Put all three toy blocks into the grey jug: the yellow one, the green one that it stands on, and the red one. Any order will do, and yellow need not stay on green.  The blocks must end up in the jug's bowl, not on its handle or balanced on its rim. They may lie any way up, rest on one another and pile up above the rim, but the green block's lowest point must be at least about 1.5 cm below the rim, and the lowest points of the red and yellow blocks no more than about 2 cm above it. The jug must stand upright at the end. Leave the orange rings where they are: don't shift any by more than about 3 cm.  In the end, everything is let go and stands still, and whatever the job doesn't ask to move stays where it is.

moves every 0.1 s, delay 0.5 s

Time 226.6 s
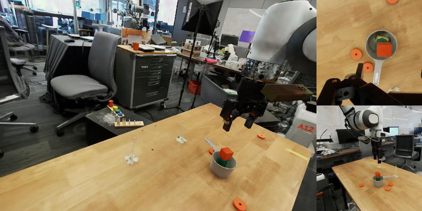C526 R574570356501600499406500465088e645435293

hold
hold
hold
hold
hold
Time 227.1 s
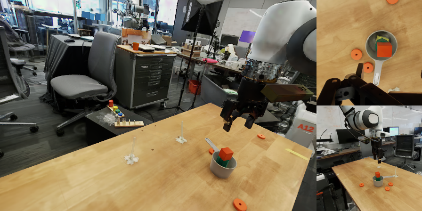C526 R574570356501600499406500465088e645435293

hold
hold
hold
hold
hold
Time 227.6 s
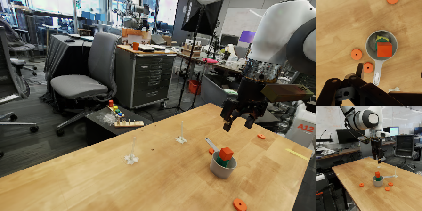C526 R574570356501600499406500465088e645435293

done
